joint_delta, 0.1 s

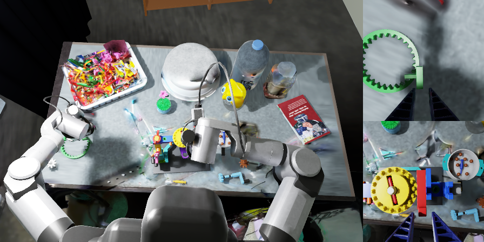R joints -85 -49 59 -115 -68 92 -14, 409 -72 329, 41 5 -91, 13 -99 0, 25. L joints -60 65 -72 -64 79 51 43, 475 422 123, 27 12 -96, 45 -89 1, 20. Camera 39 -12 1326, 40 0 -91, 5 -100 2

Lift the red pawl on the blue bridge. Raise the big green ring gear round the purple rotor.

R506514516516520494501497 L507467498555503484527501
